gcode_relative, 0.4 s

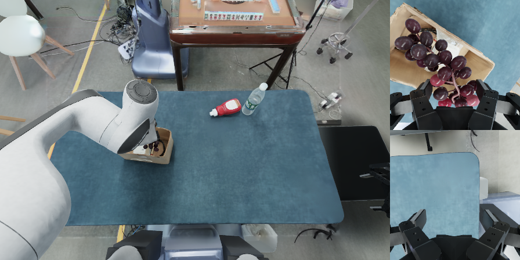R 321 -562 300, -3 0 -100, -100 0 3, 85. L 495 229 235, 4 34 -94, -46 84 29, 64. Camera 257 -14 874, 38 2 -92, 6 -100 1

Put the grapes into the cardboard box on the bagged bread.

T2 G91 G1 X-0.6 Y0.2 Z-58.3 A0.0 B0.0 C0.2 S24.0
